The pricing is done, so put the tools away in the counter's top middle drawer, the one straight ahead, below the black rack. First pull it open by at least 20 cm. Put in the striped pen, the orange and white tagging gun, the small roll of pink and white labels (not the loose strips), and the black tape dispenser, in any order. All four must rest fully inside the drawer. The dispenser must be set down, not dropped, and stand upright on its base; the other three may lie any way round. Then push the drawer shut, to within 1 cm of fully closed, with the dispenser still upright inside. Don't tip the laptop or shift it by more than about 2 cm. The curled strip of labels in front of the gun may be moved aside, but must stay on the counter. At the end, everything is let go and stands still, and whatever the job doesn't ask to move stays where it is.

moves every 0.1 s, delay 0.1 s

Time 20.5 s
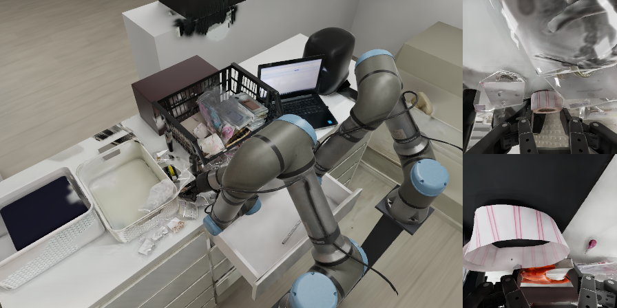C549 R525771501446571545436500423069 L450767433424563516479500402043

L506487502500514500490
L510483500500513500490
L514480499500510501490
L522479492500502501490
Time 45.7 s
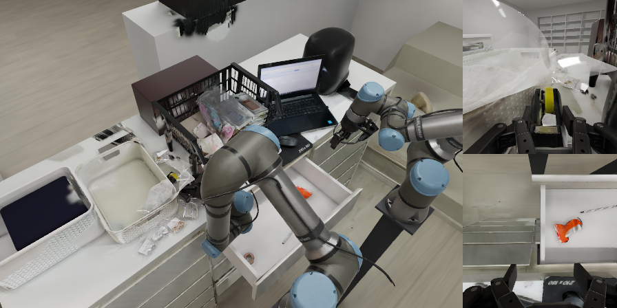C549 R614751482491599510424500435084 L446760439416524548550504586050

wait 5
L501495502500501501490
L501490504501502503490
L506483504502499504490
L511481503503496504490
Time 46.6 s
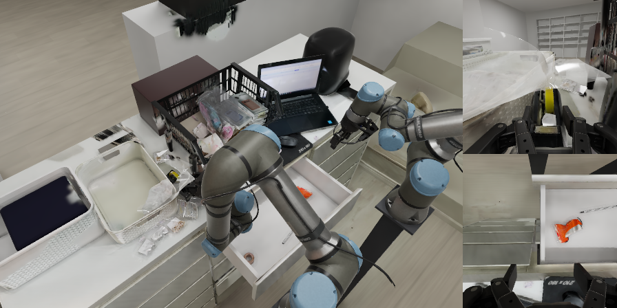C549 R614751482491599510424500435084 L447757440416522549551505586050

L522483494502497502490
L529488486500501501490
L540493475499507499490
L545495471499510498490
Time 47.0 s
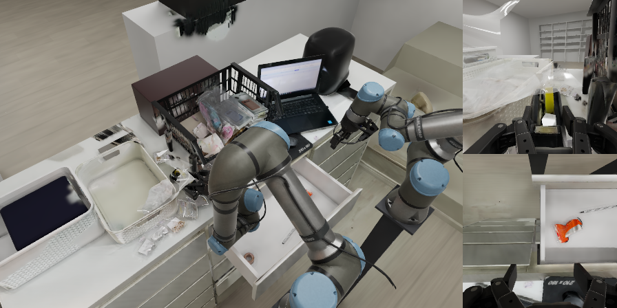C549 R614751482491599510424500435084 L455752437415519548550504586050

L551497470499514498490
L553497473498516498490
L556500487498524499490
L557502498497529498490
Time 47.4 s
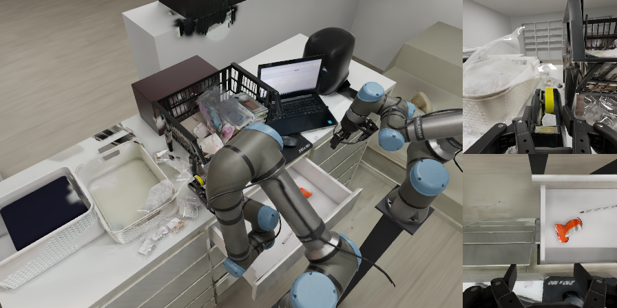C549 R614751482491599510424500435084 L474750427425522563565505576050

L557505511498535499490
L557504516498536499490
L557506519498538499490
L559505519497538499490
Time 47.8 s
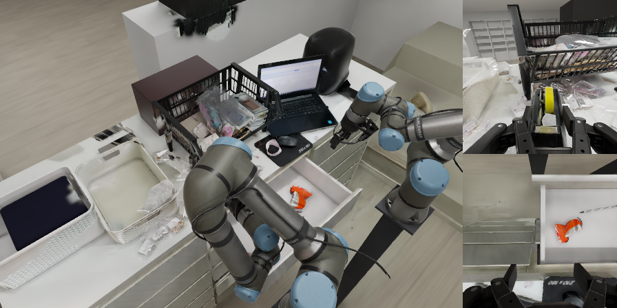C549 R614751482491599510424500435084 L495751431459524588591505541050

L563506517498537499490
L567506517499537500490
L571508515499534500490
L572508514499532500490
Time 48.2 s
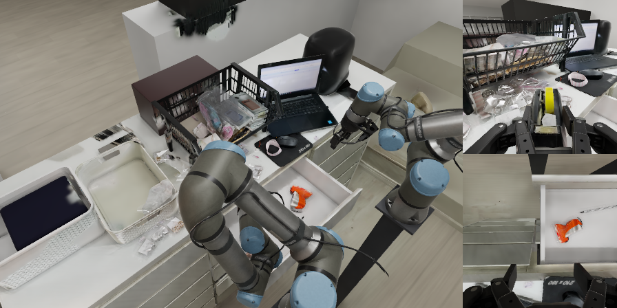C549 R614751482491599510424500435084 L518753437503527596600505495050

L573509512500527499490
L572509511500526499490
L573510510500524500490
L572510509500524500490
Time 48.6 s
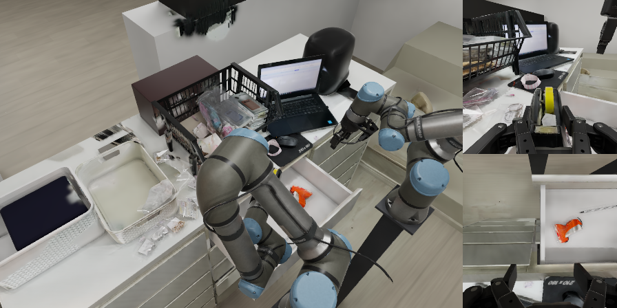C549 R614751482491599510424500435084 L545756441537527589592505461050

L572510509500524500490
L572510509500525500490
L572511509500525500490
L571514509500525500490
